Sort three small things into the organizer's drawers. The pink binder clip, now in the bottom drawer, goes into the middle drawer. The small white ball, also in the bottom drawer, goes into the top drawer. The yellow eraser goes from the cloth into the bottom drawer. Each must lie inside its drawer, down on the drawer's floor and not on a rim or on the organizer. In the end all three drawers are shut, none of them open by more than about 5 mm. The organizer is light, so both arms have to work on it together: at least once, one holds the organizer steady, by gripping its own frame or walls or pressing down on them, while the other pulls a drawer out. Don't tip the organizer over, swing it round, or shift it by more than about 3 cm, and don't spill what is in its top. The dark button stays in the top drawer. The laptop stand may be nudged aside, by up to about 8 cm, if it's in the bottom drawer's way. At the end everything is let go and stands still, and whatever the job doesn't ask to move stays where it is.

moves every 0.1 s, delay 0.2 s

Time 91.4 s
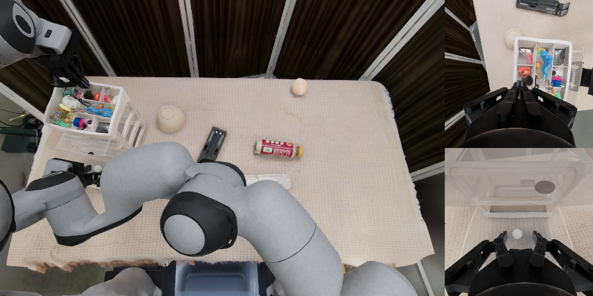C569 R389706308513581558598499480060e492612264 L396650357514599501483504402001e422552247

R496500503 L502533492495502499499
R497501502 L502533492495502499499
L502533492495502499499
L502533492495502499499
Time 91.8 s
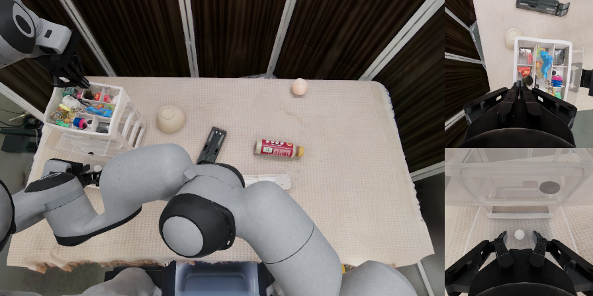C569 R387706309512579560598500481060e492613263 L396650357514599501483504402001e422552247

L502533492495502499499
R502498500 L502533492495502499499
R502498500 L502533492495502499499
R502499500 L502533492495502499499
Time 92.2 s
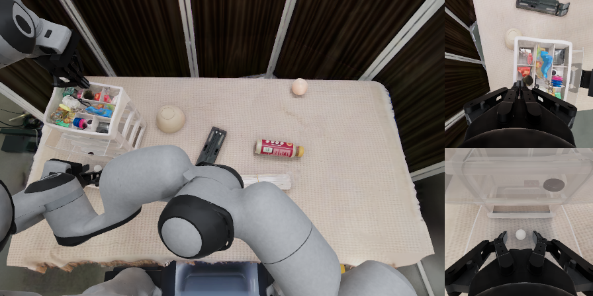C569 R387706309512579560598500481060e491614263 L396650357514599501483504402001e422552247

R502499500 L502533492495502499499
R502499499 L502533492495502499499
R502499499 L502533492495502499499
L502533492495502499499
L502533492495502499499
L502533492495502499499
L502533492495502499499
L502533492495502499499
L502533492495502499499
L502533492495502499499
L502533492495502499499
L502533492495502499499
L502533492495502499499
L502533492495502499499
L502533492495502499499
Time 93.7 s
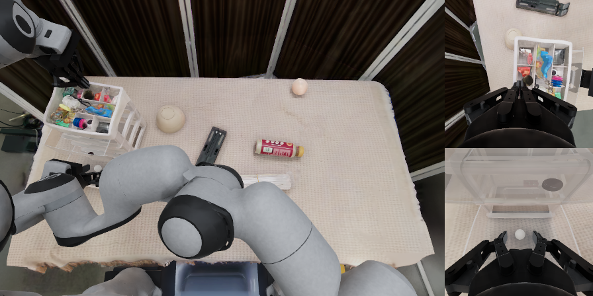C569 R387706309512579560598500481060e491614263 L396650357514599501483504402001e422552247

L502533492495502499499
R501499501500500500460 L502533492495502499499
R501499501500500500460 L502533492495502499499
R501500501500500500460 L502532492495502499499
R501500501500500500460 L502531492495502499499
R500501500500500500463 L502525494495502499499
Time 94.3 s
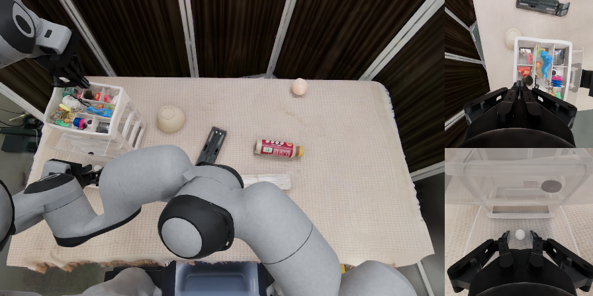C569 R387706309512579560598500481037e491613263 L396650357514599501483504402001e422552247

R500501500500500500473 L501519495495502499499
R500499498500500500478 L501508497495502499499
R501496498500500500478 L501497499495502499499
R503487495500499501478 L499485502496502499514
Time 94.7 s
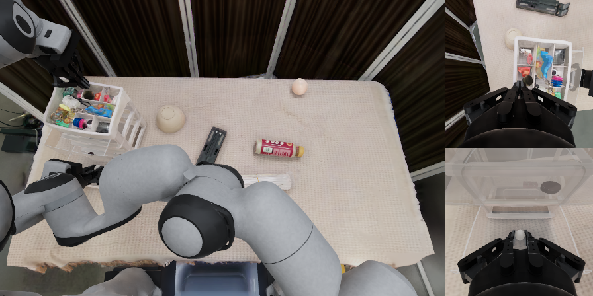C569 R387706309512579560598499481022e492613263 L396650357514599501483504402001e422552247

R505478492500499502490 L495472508497502500506
R507466489500499504490 L487461514499502500522
R509457486501499506490 L480455517499501501514
R512453484501500508490 L473453519499501501538
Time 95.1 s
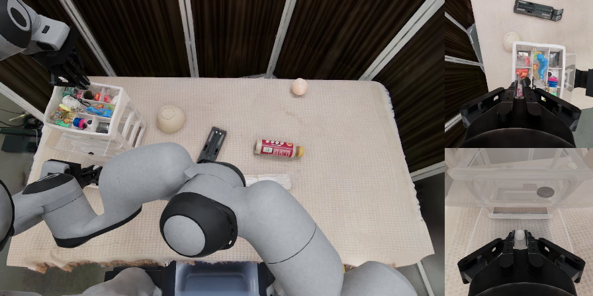C569 R388701308510579560599500483022e494609264 L397645357516599498481501402011e422552247

R514453482501500509490 L469454520499501501529
R516455480501499509490 L467457522499501501540
R516458480501499509490 L467461524499502502534
R515459482500499509490 L470468524499503502537
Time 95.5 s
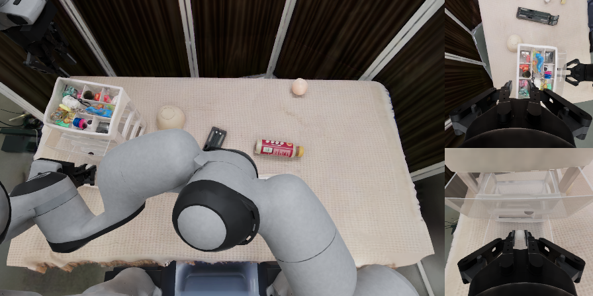C569 R390687304504578562599506485022e500598267 L392630360516599499483501402046e421553248

R513458484500500508490 L474475522499503501529
R510457489498500507490 L480485518498504501522
R506456493496500507490 L484493515498504501513
R502460498492500507490 L488498512499504500505
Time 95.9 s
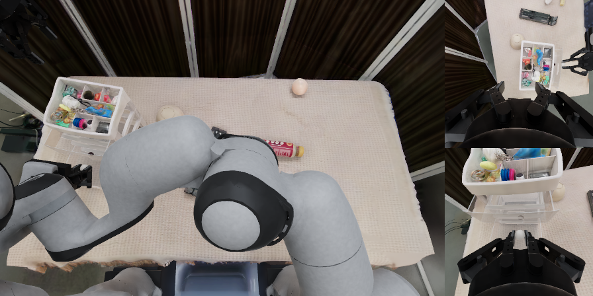C569 R393674300499578563599511487022e507587267 L386620363515599499484501401080e419555252

R499465501489500506490 L490501510499504500500
R497474505485499506490 L491502508500504500500
R494481507482498506490 L492501507500504500500
R491485510480497506490 L492501506500504500500
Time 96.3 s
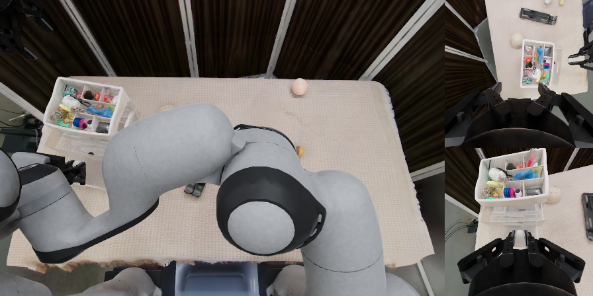C569 R395662299496582557598515486022e514581268 L385619365515599498483500401085e418557254

R489486512479497507490 L492501506500503500500
R484488515478498507490 L493501506
R480491518478498508490 L496501505
R477497522479498507490 L499500503
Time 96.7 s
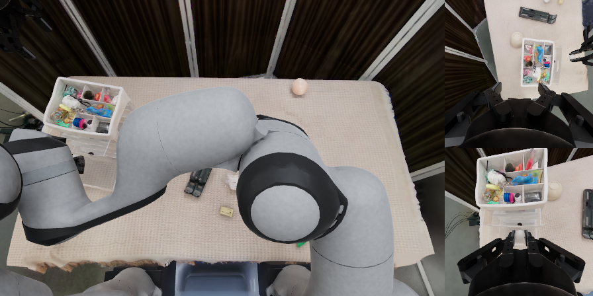C569 R396657303492590544598516485022e518581271 L383620365515599497482500402085e418557256

R475501526480498507490 L501499502
R475506525483499506490 L502499500
R476510523486499506490 L502499499
R479511516490499505490
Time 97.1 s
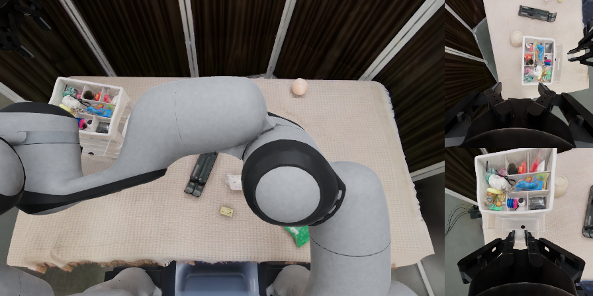C569 R394654310489595530597517484022e519585274 L383620367515599497480500402085e417559257

R480511509492500504490
R482508503494500504490
R483505501495500503490
R485503501496500503490
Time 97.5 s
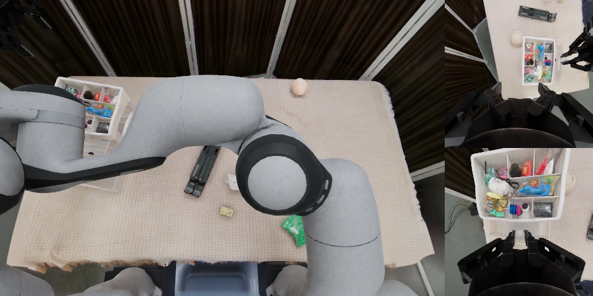C569 R392657315487596524597517484022e518589276 L383620367515599497480500402085e417559257

R487502502496500503490
R488502502496500503490
R489502502496501503490
R490502502497501502490
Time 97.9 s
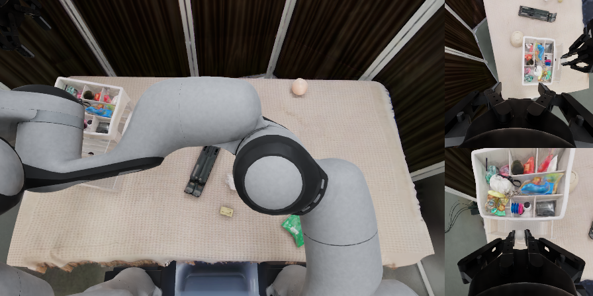C569 R391657314486596524597518484022e517591277 L383620367515599497480500402085e417559257

R492502501498500502490
R494501501
R497500500
hold
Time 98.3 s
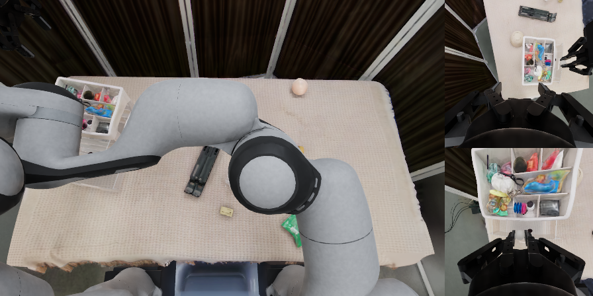C569 R389658315485597521597519483022e516592277 L383620367515599497480500402085e417559257

hold
hold
hold
R502499500
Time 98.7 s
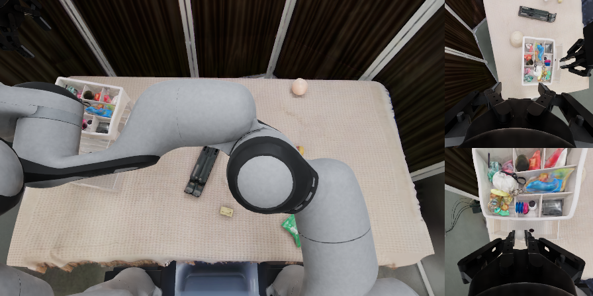C569 R388658315484597521597520483022e515593277 L383620366515599497481500402085e417558257

R502499500
R502499500
R502499500
R502499500
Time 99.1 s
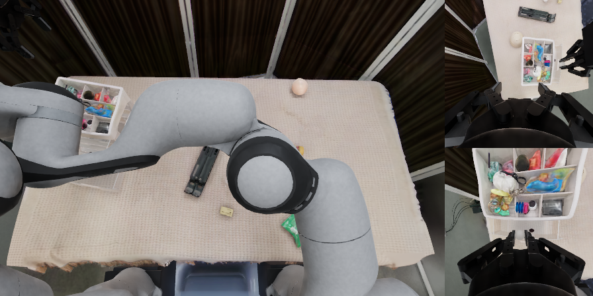C569 R388658315484596521597520483022e515593277 L383620366515599497481500402085e417558256

R502499500
R502499500
R502499500
R502499500
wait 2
R502501500
R502501501
R502501501
hold
